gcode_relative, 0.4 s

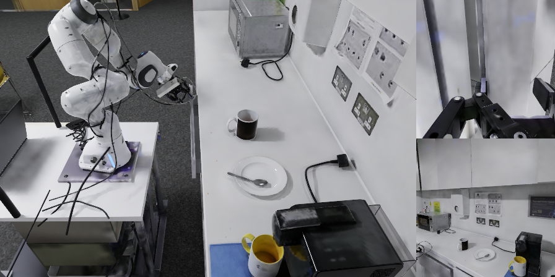R 307 411 -90, 59 3 -80, -80 -1 -59, 60. Camera 409 -950 819, 1 75 -66, 100 -1 0

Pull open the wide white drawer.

G91 G1 X-1.3 Y0.0 Z0.2 A0.0 B-0.2 C0.0 S60.4
